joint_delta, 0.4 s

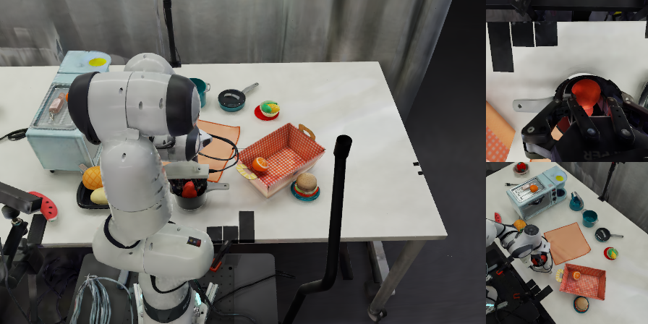R joints -11 3 7 -155 -1 152 -3, 371 -24 71, -12 0 -99, 0 100 0, 40. Camera -450 -179 1157, 65 -1 -76, -2 -100 0

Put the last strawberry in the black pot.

R498476500503506473493518
